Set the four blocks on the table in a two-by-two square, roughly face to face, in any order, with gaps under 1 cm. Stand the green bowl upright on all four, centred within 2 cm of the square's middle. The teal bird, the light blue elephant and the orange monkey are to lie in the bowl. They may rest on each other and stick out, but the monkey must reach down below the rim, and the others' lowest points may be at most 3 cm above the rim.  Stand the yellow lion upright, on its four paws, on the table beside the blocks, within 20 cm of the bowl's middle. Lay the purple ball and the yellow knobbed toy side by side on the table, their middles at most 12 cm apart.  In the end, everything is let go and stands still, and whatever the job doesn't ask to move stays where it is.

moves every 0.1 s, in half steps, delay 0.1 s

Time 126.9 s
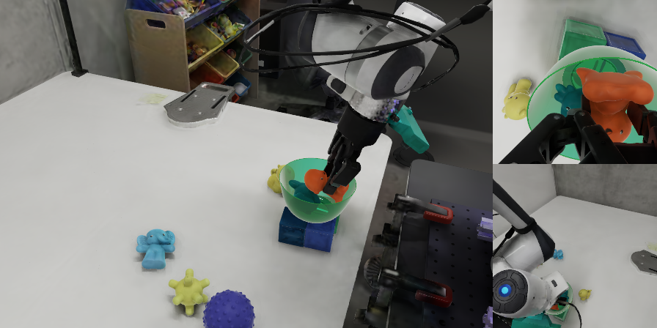C536 R540629409469595500493497400043e572468360

R501522511
R499516510
R499512510
R498508509
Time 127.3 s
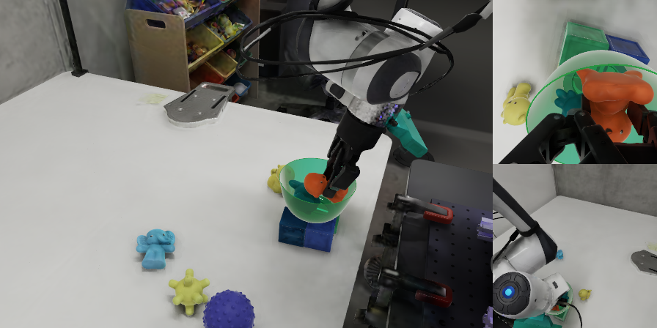C536 R540631409469595500493498400043e569470360

R501508508
R501506508
R502506507
R501504506
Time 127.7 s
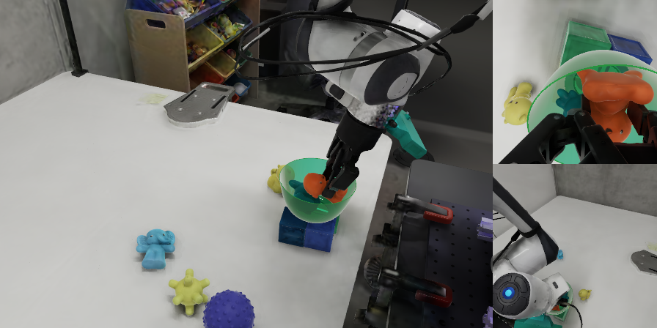C536 R540631410469595501493498400043e568470361

hold
hold
hold
hold
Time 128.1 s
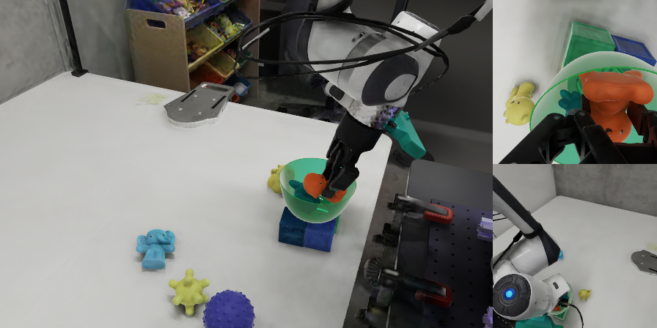C536 R540632411469595501494499400043e568471361

hold
R501500498500500500515
R501500498500500500515
R501500498500500500515
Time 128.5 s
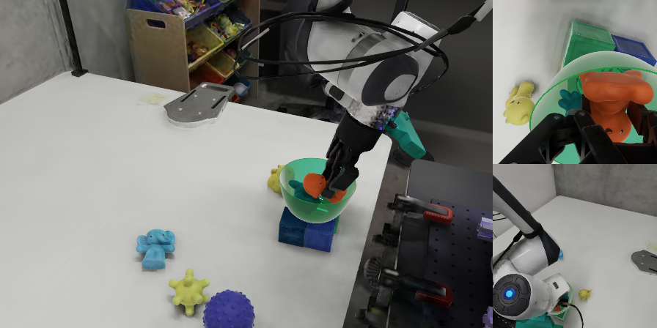C536 R540632411469595501494499400046e568471361

R501500498500500500507
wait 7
R504484498
R506470499
R510444498498504499500
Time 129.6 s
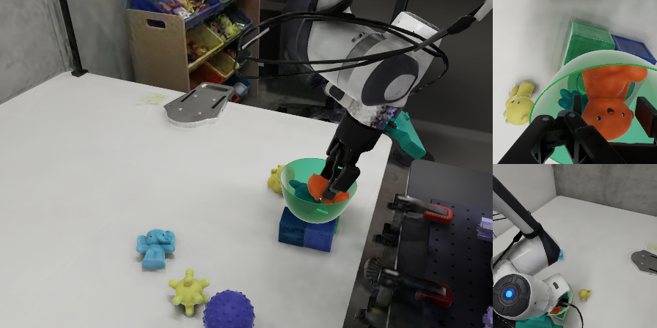C536 R540632411469595501494499400058e568471361

R514418499497506497500
R495402491494518498510
R474396481491528498510
R445420469491534498508
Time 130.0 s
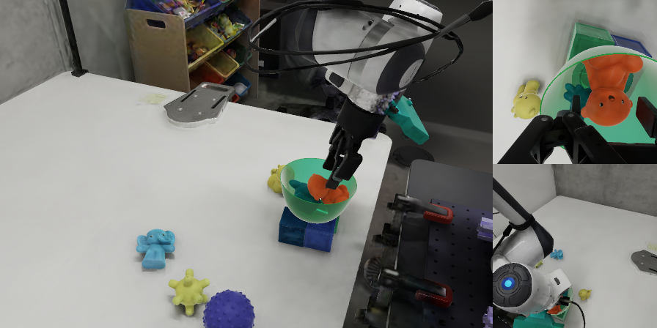C536 R540625412472596501491498400063e576466361

R427446460490538497500
R415476458491540495500
R414498462492540491500
R412512471493540489500
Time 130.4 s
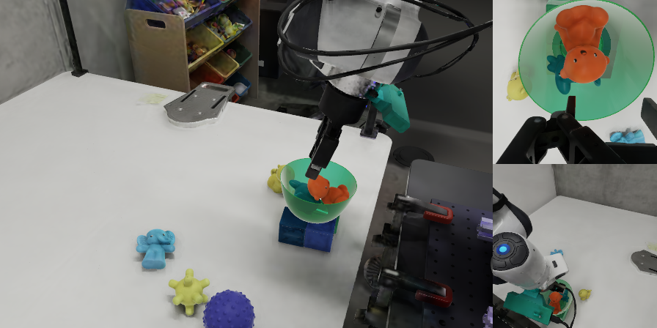C536 R528617405472596498472490404068e583463357

R412520481496540486500
R409526487496540486500
R407530487496540483500
R405530483494540485500
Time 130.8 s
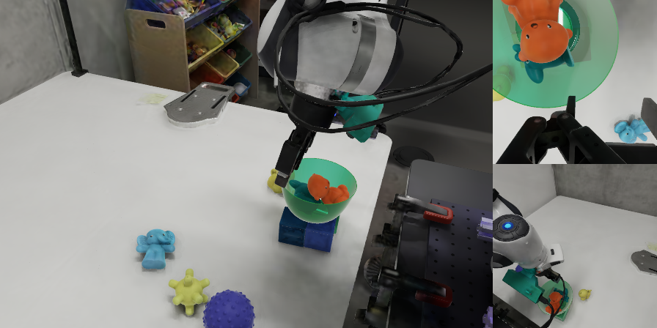C536 R517618401476597499457488411068e577465354

R403532482494540485500
R402530483496540486500
R403530485496540486500
R402528486496540486500
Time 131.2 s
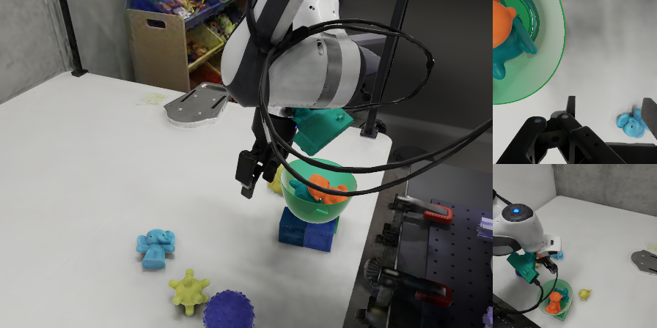C536 R502622396481598499438488422068e565471347

R402528486496540486500
R402528486496540486500
R402528486499540486500
R402526486499540486500
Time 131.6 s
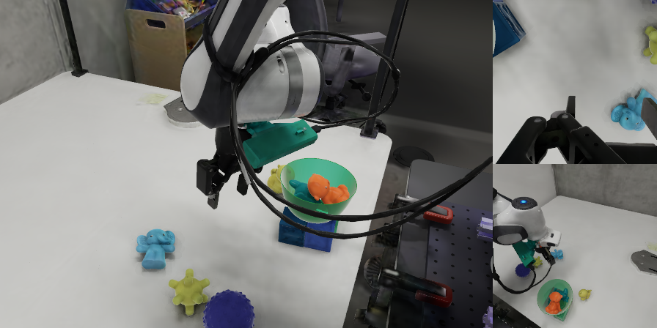C536 R488625392485599498424487436068e557478341

R402526486500540484500
R402526486500540484500
R402526486502540486500
R404532487503540484500
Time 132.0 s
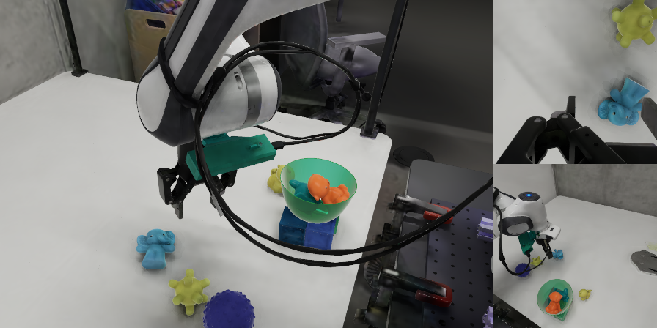C536 R475628388490599497413489451068e549487336

R405536486503540484500
R431528495506528487500
R442536498506526487500
R453538500505526488500
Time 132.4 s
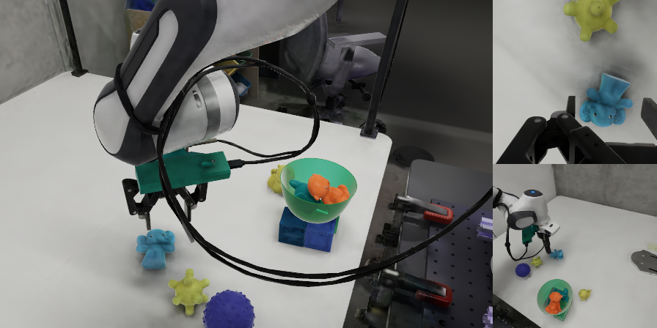C536 R464633385493600497407493465068e543496332

R457538498505526488500
R467528502505520491500
R475528505504516493500
R482526506504514493500
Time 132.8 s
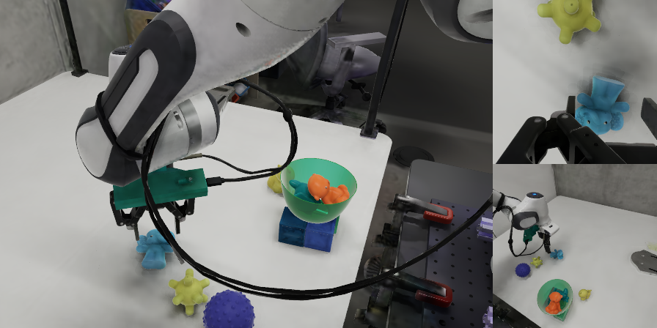C536 R459639384496600498404496473068e539503331

R486524504501514493500
R486522501501514493500
R486520501501512496500
R486518498501512496500
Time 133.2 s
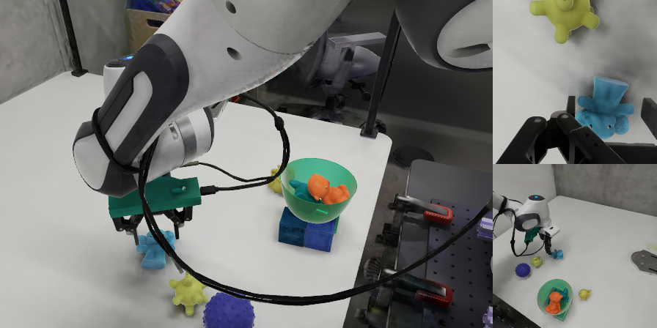C536 R459642385498600499403498477068e537507331

R485518496500512497500
R485518496500512497500
R487512494498510499500
R485506496498508499500
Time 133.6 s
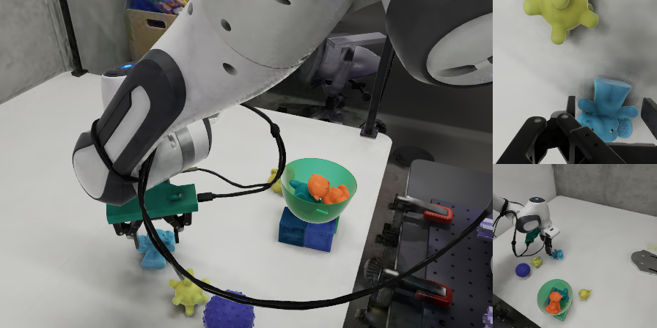C536 R459645385499600500402499479068e536509330

R487502494498508499500
R487498494498508499500
R490498494498508499500
R490498494498508499500
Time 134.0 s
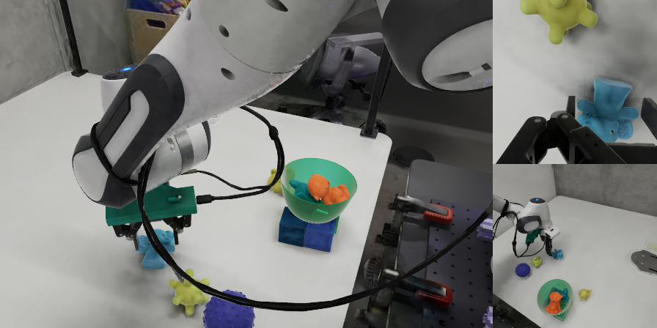C536 R458645385499600500402499480068e536510331

R491498495
R494500498
hold
hold
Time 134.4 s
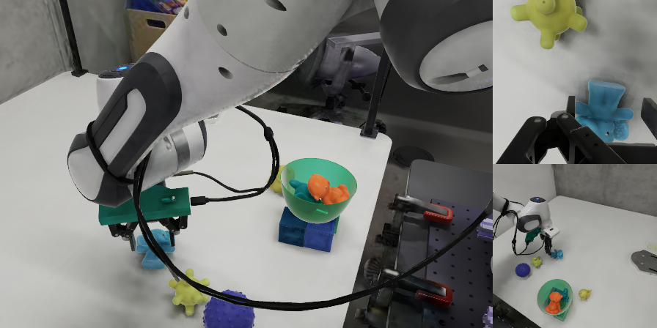C536 R457645384499600499401499483068e536510331

R503500503
R503498503
hold
hold
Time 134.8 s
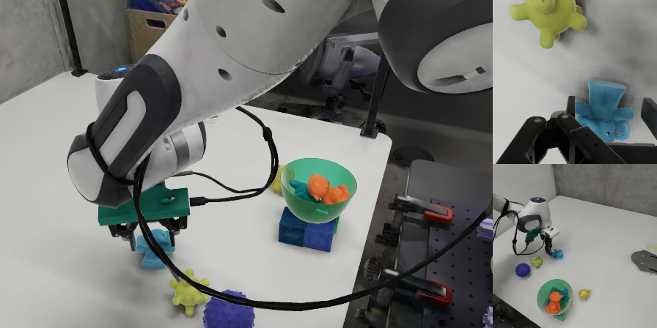C536 R457646384500600499401500483068e536510331

hold
hold
R500524500
R500548500
R500562500
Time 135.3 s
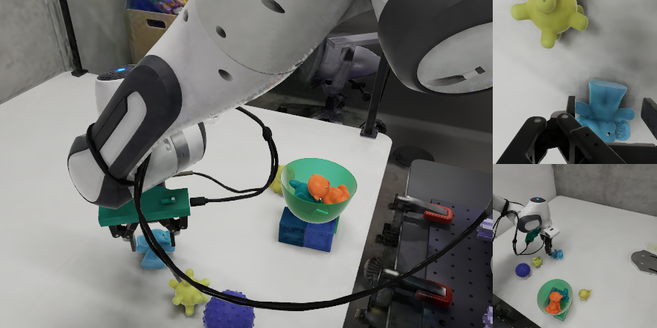C536 R457646384500600499402500483068e535511331

R496568505
R492558506
R486544507503498505500
R482528506502500507500
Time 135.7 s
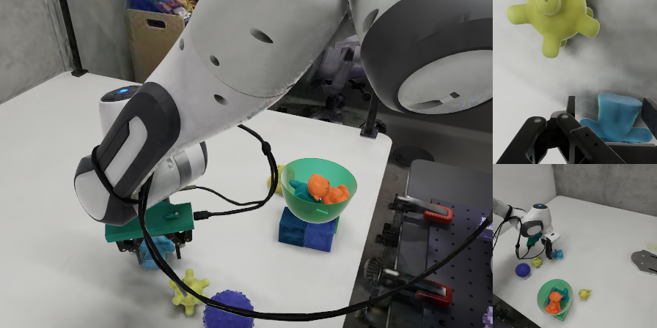C536 R459655384503600498402503482068e533516333

R482516506504500508500
R483508504504500508463
R486504504502502510463
R486504504502502507466
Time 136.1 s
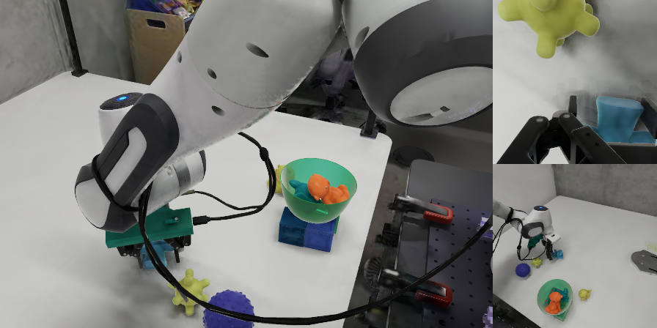C536 R458657384503600498402503481056e533518333

R489504504502502507475
R492506504502500507484
R495506503502500504493
R497506503502498504493
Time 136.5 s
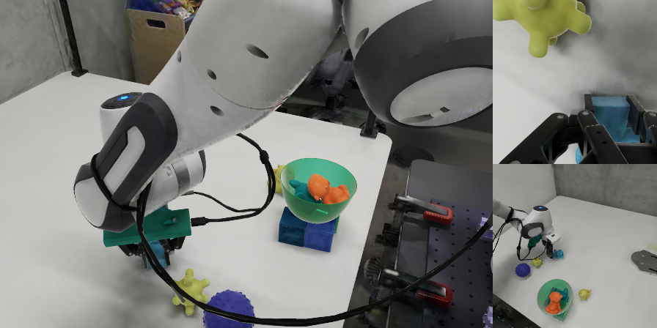C536 R457657384501600498401501483038e533518333

R499506502503498503493
R499506502
R499506502
R499506502
R499506502
R499492502502496501462
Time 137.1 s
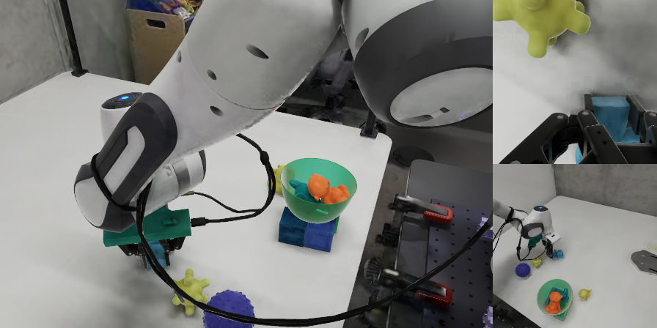C536 R457657384501600498401501483038e533518333

R499480502
R500456503
R500432503
R503436500
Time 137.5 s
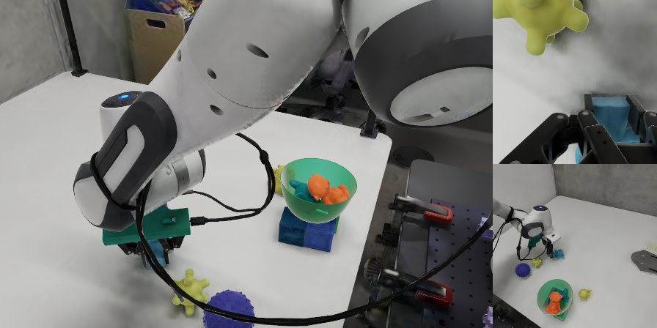C536 R456655385500600499401500483038e533518333

R509446495
R522464492
R528476492498496496490
R529480493499496494490
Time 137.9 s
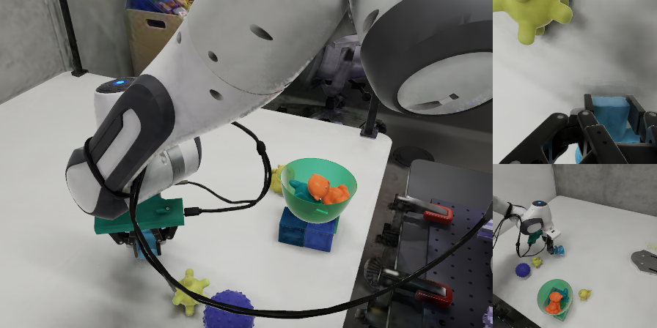C536 R454651385498600500401498483038e534515332

R525480492499496494490
R516482493
R509488495
R504494498
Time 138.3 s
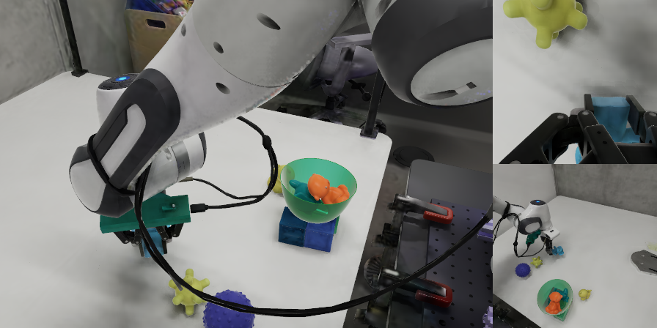C536 R457648384500600500402500482038e535512331

hold
R497504503
R497506503
R496504502
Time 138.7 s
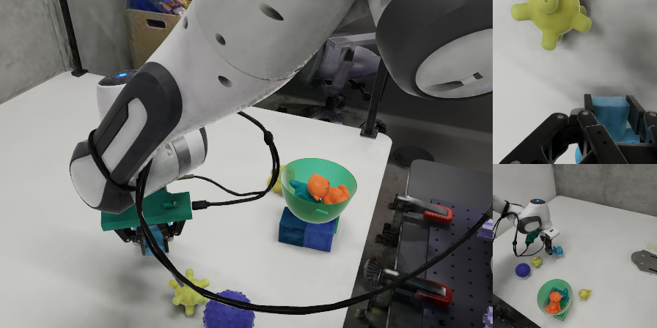C536 R458647384500600499402500482038e535511331

R495504503
R495504503
R495504503
R495504503
R495504503
R521490509501494496490
R547476516502486491490
R570460519502480486490
R587448515501478483490
R594438509501476483490
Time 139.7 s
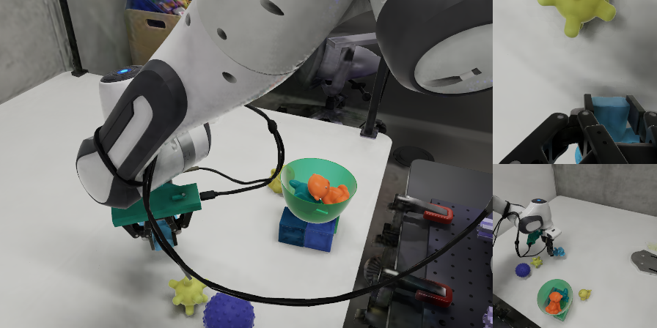C536 R464645389507600502404507473038e536509331

R597434503500476484490
R599434500498476483490
R602434499498476483490
R601436501498476483490
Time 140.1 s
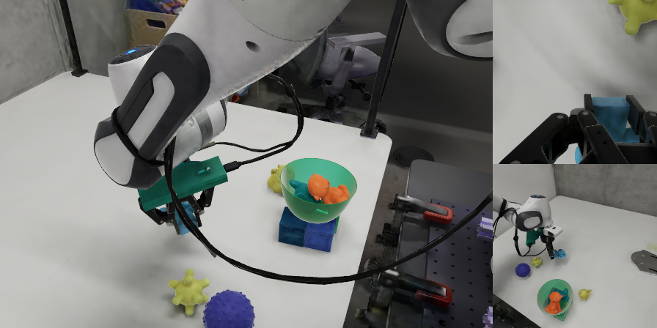C536 R475638392515599504408515463038e540503329

R601438501496476483490
R599438500496476483490
R598438501496476483490
R597438500494476485490
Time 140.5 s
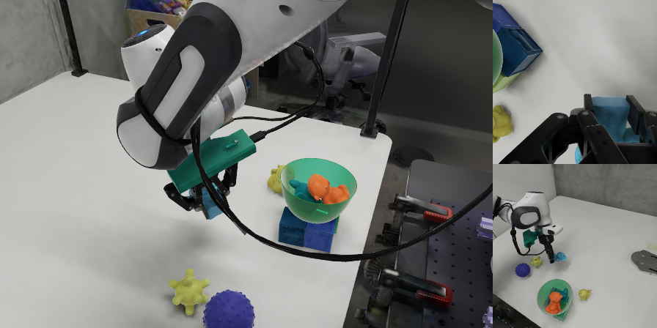C536 R488630395524597507416525452038e544495328

R595440499493476484490
R595442499493476484490
R594442500493476484490
R592442499492476485490
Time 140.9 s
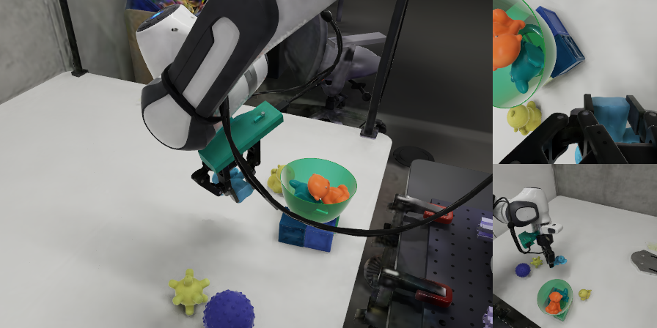C536 R501622398533594510426533442038e550488327

R592444499492476485490
R591444497490478484490
R591446497489478485490
R588448498489478485490e564440520
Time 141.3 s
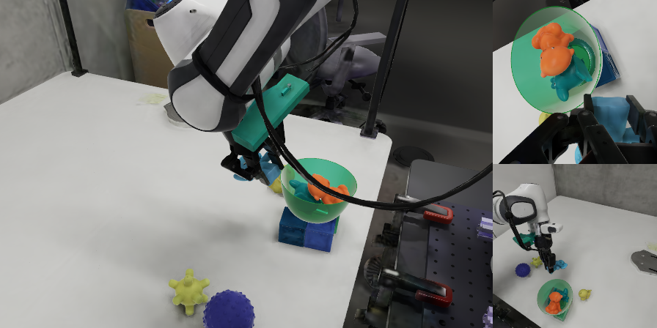C536 R516613402543589513439539432038e556481328

R588448498487478484490
R589460496487478484490
R592470496486478486490
R565486491488484493490
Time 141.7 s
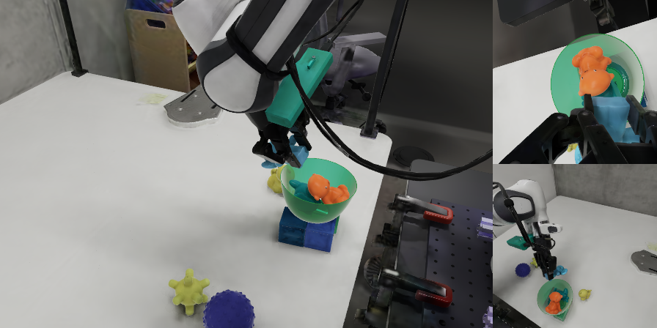C536 R527607405550585515450543425038e562477329

R550516487488486493490
R534536487489486491490
R528546492492486491490
R515550497495488493490
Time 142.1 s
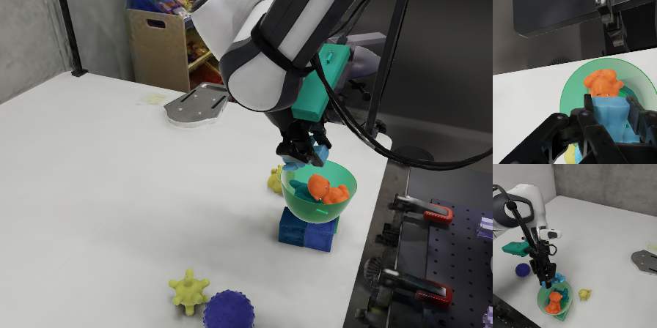C536 R536608404554583513457541419038e564474330

R507550504500492497490
R498546506500494500490
R493542505
R489538504
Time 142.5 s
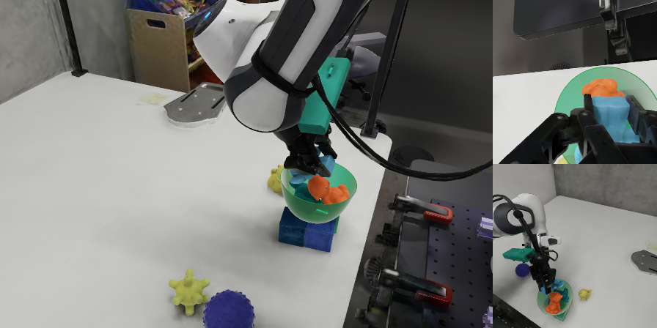C536 R539613404558580514463541417038e560477331

R486536504501498506490
R485536503501498506490
R483536502
R483530502501498506490
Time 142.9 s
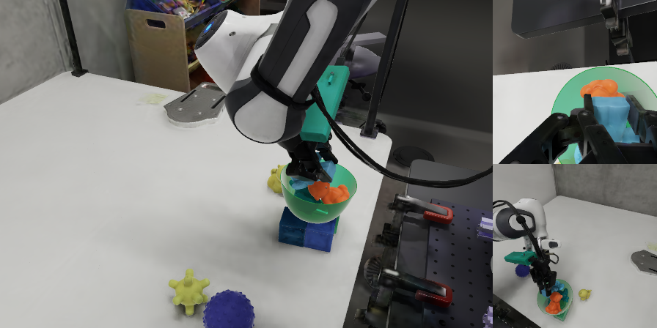C536 R540616404559580515464542416038e558479330

R482524503501498506490
R482520503501500506490
R482518503501500508490
R483516502501500508490
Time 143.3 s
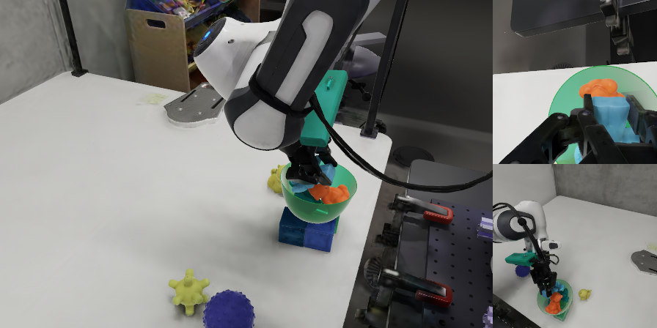C536 R540617404559579515465542416038e557480330

R483516502499500507490
R489514501
R493510502
R496506502
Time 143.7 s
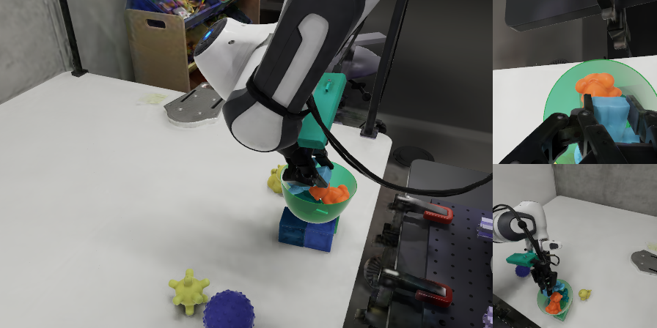C536 R538619404557581515464541416038e556481330

hold
hold
hold
hold
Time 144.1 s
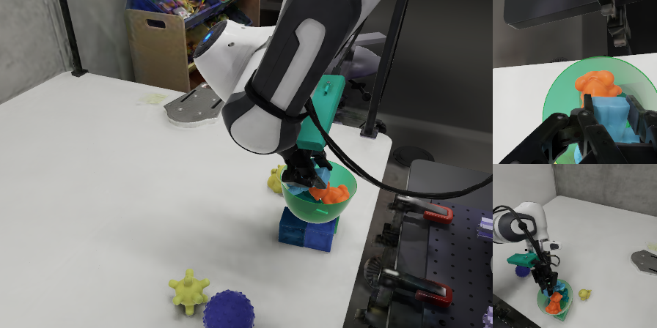C536 R537619404557581515464541416038e555481330

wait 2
R501498498500500500515
R501498498500500500515
R501498498500500500515
R501498498500500500510
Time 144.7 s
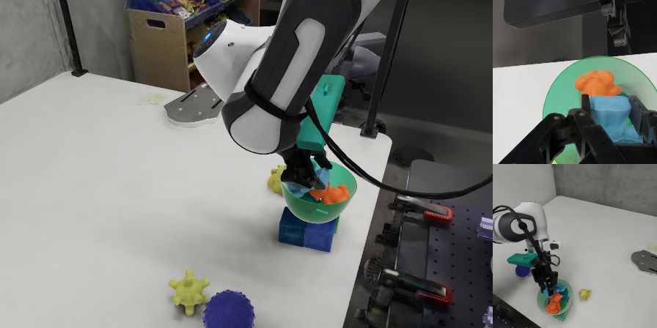C536 R537619404557581515464541416051e555481330

hold
hold
hold
hold
